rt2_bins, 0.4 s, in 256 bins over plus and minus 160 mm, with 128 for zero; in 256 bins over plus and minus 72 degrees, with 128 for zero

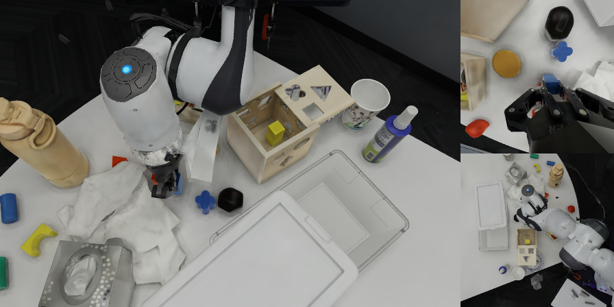R 664 -137 62, 0 1 -100, 99 -11 0, 30. Camera 919 -13 704, -45 0 -89, -2 100 0

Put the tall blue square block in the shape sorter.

0 103 164 197 128 128 142 255
